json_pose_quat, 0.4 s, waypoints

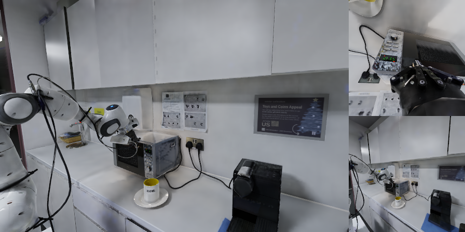R 612 68 231, 55 11 -83, -20 98 -1, 0. Camera -96 -779 574, 80 59 -13, 59 -80 -2
{"arm": {"position": [0.612, 0.068, 0.231], "rotation": [0.294, -0.095, 0.951, 0.027], "gripper": 0.000}}

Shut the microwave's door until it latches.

{"arm": {"position": [0.591, 0.065, 0.233], "rotation": [0.297, -0.095, 0.950, 0.029], "gripper": 0.040}}
